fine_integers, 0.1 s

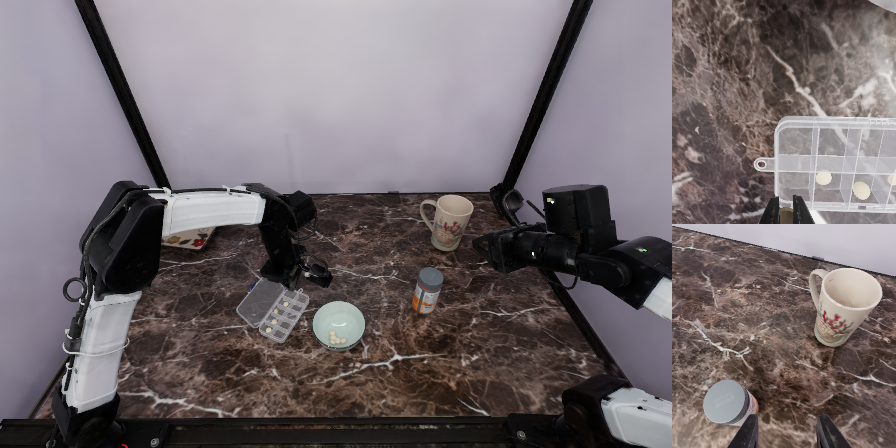R 278 -291 218, 76 31 -57, 37 -93 -1, 37. L 313 109 48, -2 -11 -99, -92 38 -2, 10. Camera -176 -1 655, 76 0 -65, 0 -100 -1
27791,-29130,21810,-25873,-4834,-13550,3691,31336,10880,4782,16983,-25463,1192,989

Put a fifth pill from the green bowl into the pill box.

27785,-29128,21805,-25877,-4845,-13562,3618,30754,11254,4161,16813,-25360,698,568
